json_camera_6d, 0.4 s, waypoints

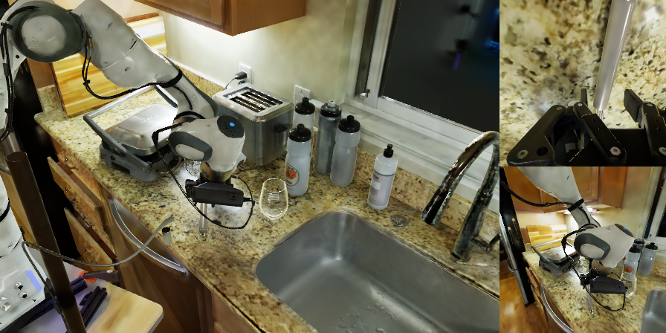R -135 107 1243, -26 59 76, -96 -12 -24, 45. Camera 830, 0 -82 -57
{"arm": {"position": [-0.135, 0.107, 1.243], "rotation": [0.056, 0.797, -0.601, -0.963, -0.116, -0.244], "gripper": 0.045}}

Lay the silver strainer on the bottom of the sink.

{"arm": {"position": [-0.136, 0.117, 1.255], "rotation": [0.056, 0.796, -0.603, -0.963, -0.117, -0.243], "gripper": 0.046}}
